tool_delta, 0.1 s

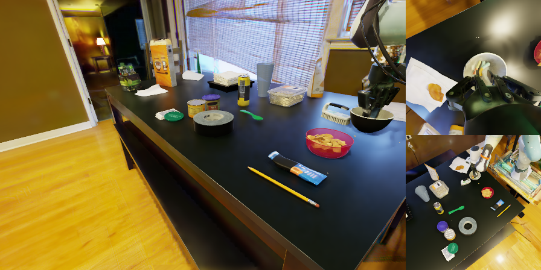R 543 275 614, 0 100 1, -97 0 -23, 29. Camera 330, -3 45 89, 100 7 0

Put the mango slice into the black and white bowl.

R501497464501501500503
